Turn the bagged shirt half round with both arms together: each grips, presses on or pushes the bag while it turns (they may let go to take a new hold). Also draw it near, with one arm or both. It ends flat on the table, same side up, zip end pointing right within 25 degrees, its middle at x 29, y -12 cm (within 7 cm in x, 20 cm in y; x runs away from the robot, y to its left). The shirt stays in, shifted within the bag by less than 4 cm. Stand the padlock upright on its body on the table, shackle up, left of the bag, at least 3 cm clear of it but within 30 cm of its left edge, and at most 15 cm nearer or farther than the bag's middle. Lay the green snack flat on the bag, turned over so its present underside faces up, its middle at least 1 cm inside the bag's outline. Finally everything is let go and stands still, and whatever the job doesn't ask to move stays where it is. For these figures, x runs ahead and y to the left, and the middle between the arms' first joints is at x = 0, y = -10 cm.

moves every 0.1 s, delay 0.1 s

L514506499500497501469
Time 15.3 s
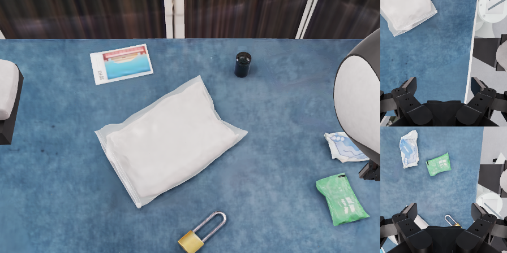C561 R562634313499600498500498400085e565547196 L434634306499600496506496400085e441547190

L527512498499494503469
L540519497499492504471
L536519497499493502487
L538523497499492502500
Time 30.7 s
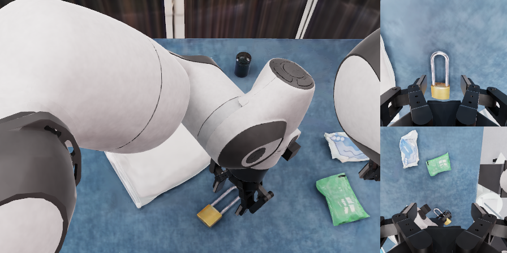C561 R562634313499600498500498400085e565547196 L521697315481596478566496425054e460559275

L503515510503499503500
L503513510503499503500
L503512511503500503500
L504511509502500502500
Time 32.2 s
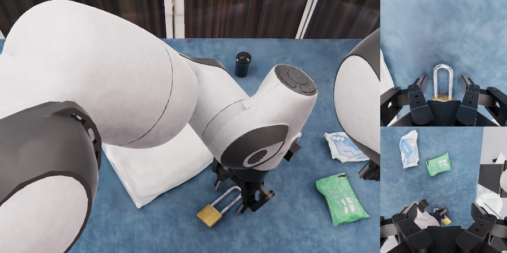C561 R562634313499600498500498400085e565547196 L523702317479596480567499425054e462563279

L498497499
L499498499
L499499498
L499500498
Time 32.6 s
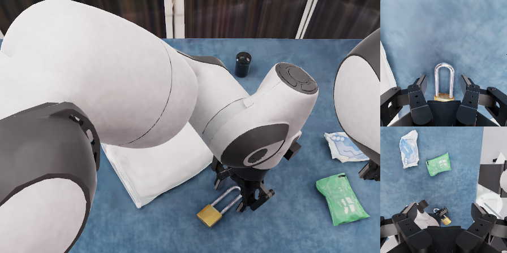C561 R562634313499600498500498400085e565547196 L522701318479596480567499425054e462563278

L499500497
L499501497
L499500497
L499500498
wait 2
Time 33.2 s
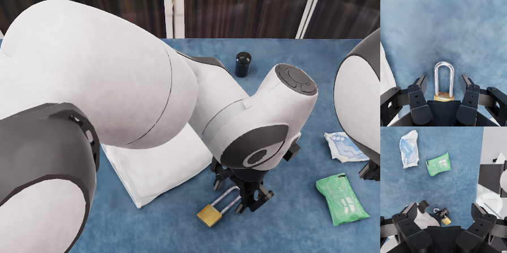C561 R562634313499600498500498400085e565547196 L522701317478596480566499425054e462563278

hold
hold
hold
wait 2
L501501500500500500460
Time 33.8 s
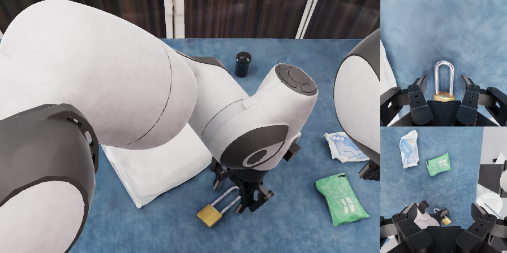C561 R562634313499600498500498400085e565547196 L522701317478596480566500425054e462562278

L501501500500500500460
L501501500500500500460
L501501500500500500464
L501501500500500500472
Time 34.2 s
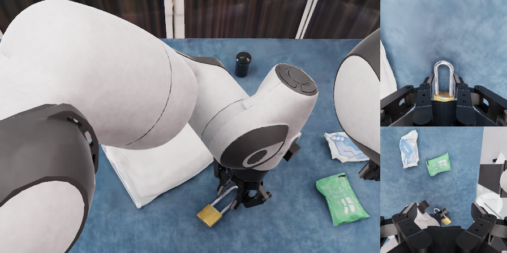C561 R562634313499600498500498400085e565547196 L522701317478596480566500425029e462562278

L501501500500500500472
L501501500500500500472
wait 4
L500485500500500499490
L498468500500501498490
L492446499501503493490
L483426497502505489490
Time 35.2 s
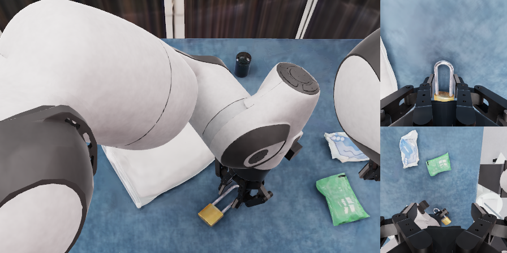C561 R562634313499600498500498400085e565547196 L524697317480596481566498424029e460559274

L470415495503508485490
L469434495503506489490
L464437494504507488490
L460449490504508485490
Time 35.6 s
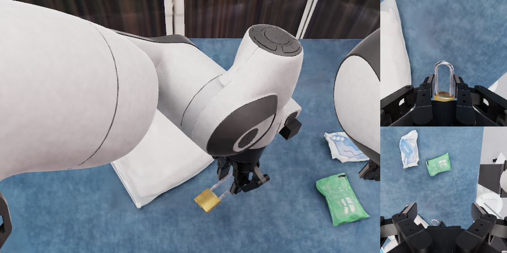C561 R562634313499600498500498400085e565547196 L519678318491598483560492420029e454549260

L457453489504510480490
L449463490506511479490
L444471491508511479490
L455480493507508485490
